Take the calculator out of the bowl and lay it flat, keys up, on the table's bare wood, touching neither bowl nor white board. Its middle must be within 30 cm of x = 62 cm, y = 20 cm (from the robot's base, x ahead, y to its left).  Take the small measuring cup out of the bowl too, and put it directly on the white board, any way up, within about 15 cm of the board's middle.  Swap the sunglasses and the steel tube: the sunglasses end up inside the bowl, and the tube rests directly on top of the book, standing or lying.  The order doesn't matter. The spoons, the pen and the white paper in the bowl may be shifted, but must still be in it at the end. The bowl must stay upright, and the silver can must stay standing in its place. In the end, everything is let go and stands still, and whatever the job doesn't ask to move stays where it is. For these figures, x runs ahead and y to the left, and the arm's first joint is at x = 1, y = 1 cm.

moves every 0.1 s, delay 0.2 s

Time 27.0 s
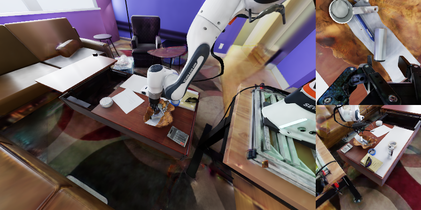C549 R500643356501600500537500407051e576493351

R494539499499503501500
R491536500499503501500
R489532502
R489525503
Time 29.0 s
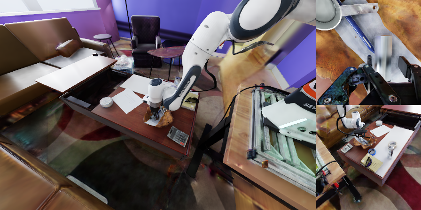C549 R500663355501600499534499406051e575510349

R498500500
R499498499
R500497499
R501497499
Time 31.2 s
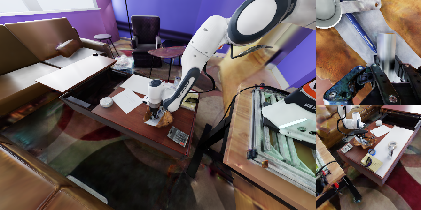C549 R499664355501600499534499406030e575512348

hold
hold
hold
hold
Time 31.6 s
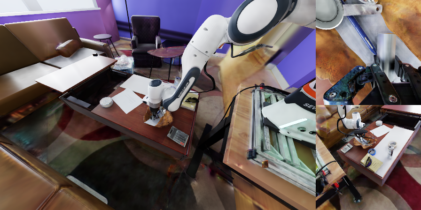C549 R499664355501600499534499406030e575512349

R499487501
R499473501
R502452503
R505436504
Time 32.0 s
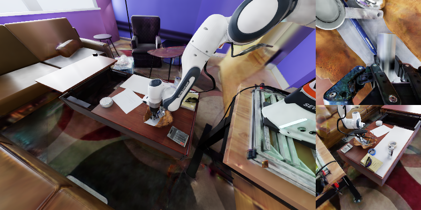C549 R499662355501600499535499406030e575508349

R518442511500503499490
R530453516500506498490
R540466519499508497490
R544481521499509497490
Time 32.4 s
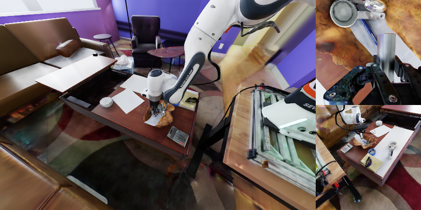C549 R500646360501600501534500406030e577496352

R544490523499510498490
R541495524500510498490
R527497516500508499490
R525497516500507500490
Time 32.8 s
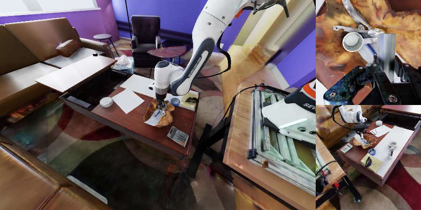C549 R515642368505600500526499403030e581487356

R524497518500508500490
R529497523500509499490
R521497519500507500490
R522497520500507500490
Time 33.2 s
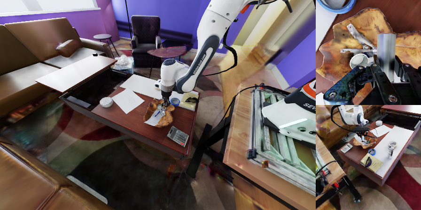C549 R525642374508600500520498402030e585484359

R524497521500507500490
R528498524500508500490
R520498519500507500490
R522498520500507500490
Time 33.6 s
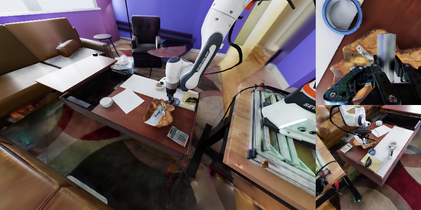C549 R534642381510600499513498401030e588482363

R523498521500507500490
R527498525500507500490
R519498520500506500490
R521498522500506500490
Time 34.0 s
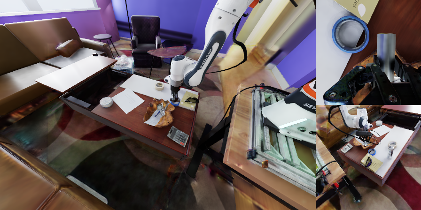C549 R544642388512599498505498400030e592480366

R523498523500506500490
R527498526500506500490
R520498521500504500490
R521498522500504500490
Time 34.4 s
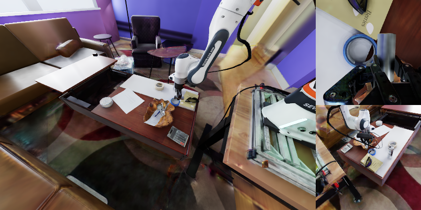C549 R553642395514599497497498400030e596479369

R522499523500504500490
R527499527500505499490
R520499522500504500490
R522499523500504500490
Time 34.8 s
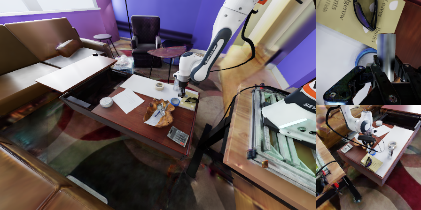C549 R562642401515599497491498400030e601478372

R523499524500505499490
R528499527500506499490
R520499522500504499490
R522499523500504499490
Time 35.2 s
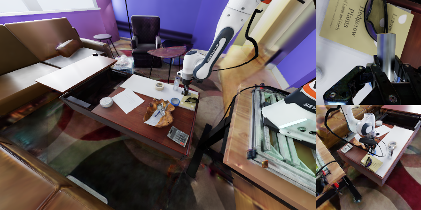C549 R571642408516599496485499401030e605478374

R524499525500504498490
R528499529500505498490
R521499524500504498490
R522502527499505498490
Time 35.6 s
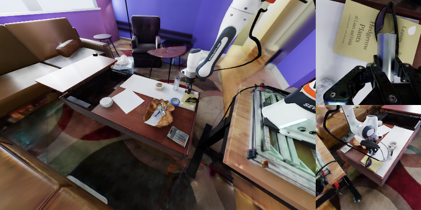C549 R581642414517598495478499402030e609478376

R523504529499506497490
R527507533499507496490
R518508528500504497490
R512522523
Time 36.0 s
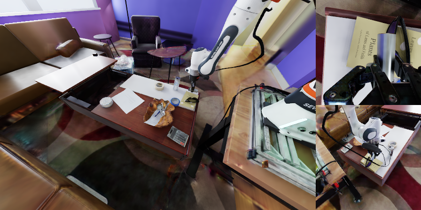C549 R590641421519598494471499404030e614478378

R506534518
R502540516
R498543514
R495540513
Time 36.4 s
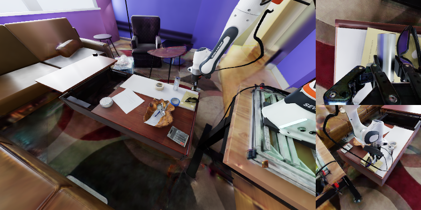C549 R596645424521597493468500405030e616481380

R492535513
R491528513
R491524513
R491522512
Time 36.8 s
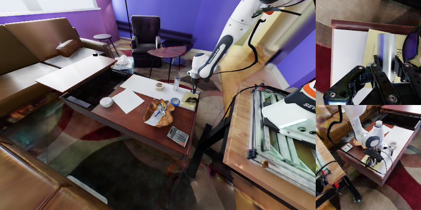C549 R597653425522597492468499405030e615488382

R491521512
R492521511
R492521510
R492521510
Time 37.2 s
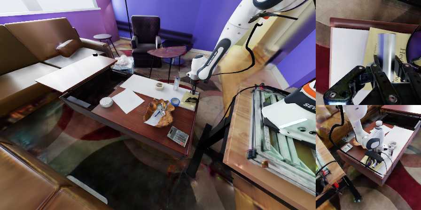C549 R597656425522597492468499405030e615492382

R492518510501499501516
R492516510501499501516
R492513510501499501516
R492512510501498501509
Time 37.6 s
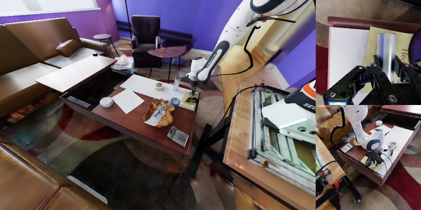C549 R597658425521597492468499405036e615494382

R492511509
R492512508
R493511507
R493508506
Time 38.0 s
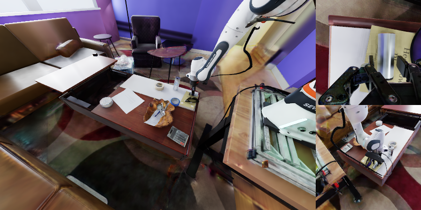C549 R597659426521597492468499405045e615496382

R495504505
R497500504
R499498502
R501497500
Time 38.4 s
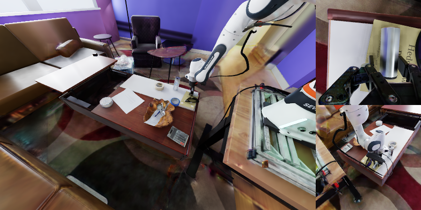C549 R595662428520598493469500405045e615499382

R502497499
R502498498
R502498498
R502498498
R502498498
R502498498
R502498498
R502498498
R501498498
R501498498
R500497499
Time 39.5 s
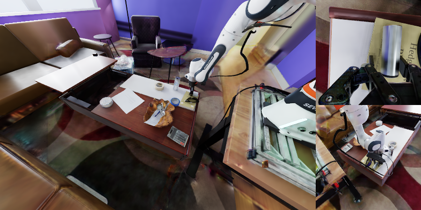C549 R595662428521598493469500405045e614499382

R500497499
R500497499
R500498499
hold
hold
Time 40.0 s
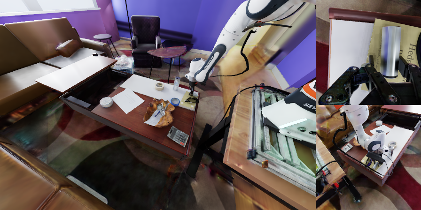C549 R595661428521598493470500405045e614498382

hold
R500488500
R500475500
R497458495
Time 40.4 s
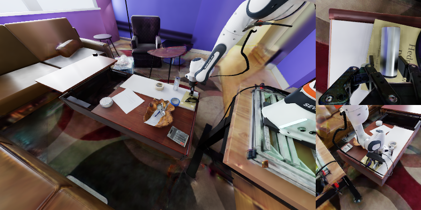C549 R595661428521598493470500405045e614496382

R495446489500499501500
R491452477500493502495
R488463469501488504495
R487476468501486504500
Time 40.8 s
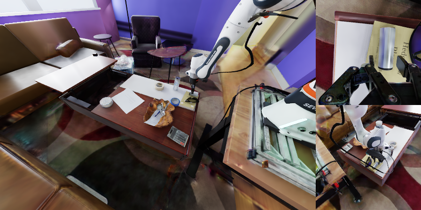C549 R594649427520598494471500404044e614488381

R488487471502486505500
R491493478502488504500
R493496484502490504500
R493497489502491504500
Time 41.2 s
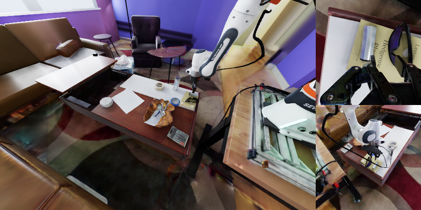C549 R590643417518598496482499402040e612479378

R493497493503492504500
R494497496503493504500
R494498497503494503495
R493498497502494503495
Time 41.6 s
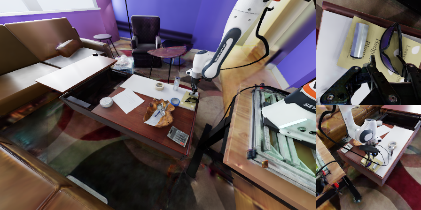C549 R589643413517599497488499401040e611477377

R492498496502494503500
R493498498502495503500
R495498500502496503500
R496499503502497503500
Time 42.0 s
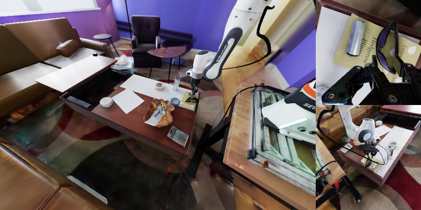C549 R588642411516599498492499400035e609476376

R496499504502497503500
R496500505502497502500
R496500504502497502500
R496500503502498502500
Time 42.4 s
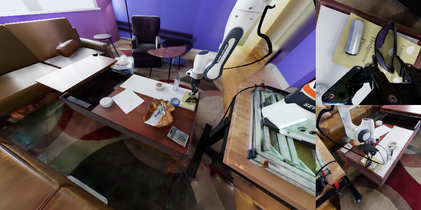C549 R588642410515599499493500400035e609476375

R497501502
R498501501
hold
hold
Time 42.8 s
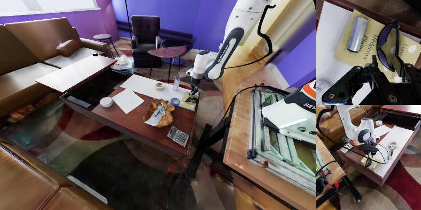C549 R587642411514599500496501400035e609475375

hold
hold
R503514500500502500500
R506526499
R505527500
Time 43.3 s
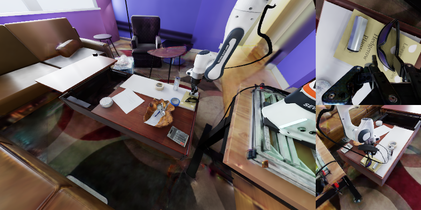C549 R587642411514599501495501400035e609476376

R504532501500502500500
R502532504
R500528506
R499527506
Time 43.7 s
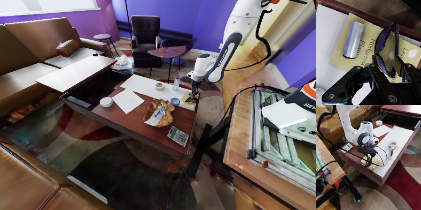C549 R590648409514599500493501400035e608480376

R498524506
R498523506
R497520506
R498518506
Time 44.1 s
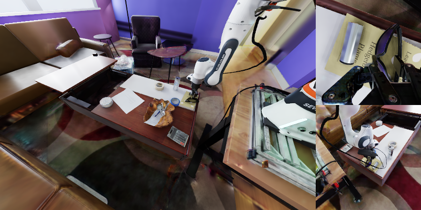C549 R591653409514599500493501400035e607485377

R498518506
R498518506
R498518506
R497515505
